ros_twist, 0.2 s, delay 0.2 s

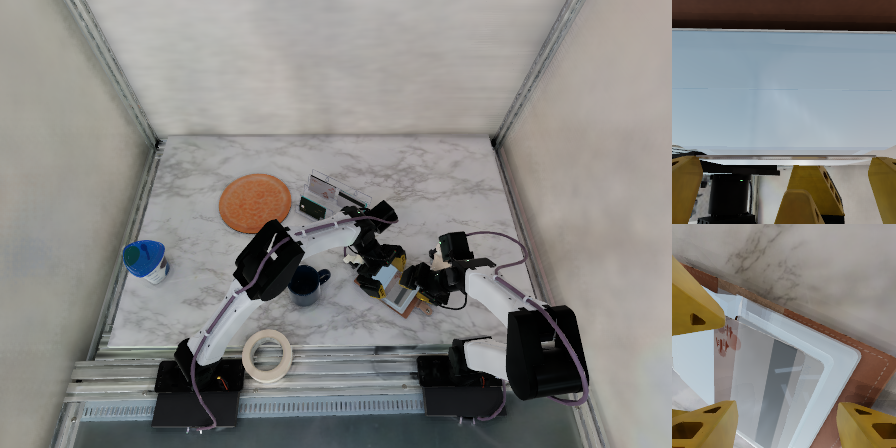R 203 -212 33, 19 44 -88, -35 -81 -48, 49. L 224 -162 31, -39 -52 -76, 80 -60 0, 84. Camera -160 16 970, 51 -3 -86, -2 -100 2

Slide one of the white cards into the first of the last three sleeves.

right_twist: {linear: {x: -0.001, y: -0.002, z: 0.002}, angular: {x: 0.00, y: 0.00, z: 0.00}}
right_gripper: {position: 0.050}
left_twist: {linear: {x: 0.000, y: 0.000, z: 0.000}, angular: {x: 0.00, y: 0.00, z: 0.00}}
left_gripper: {position: 0.079}
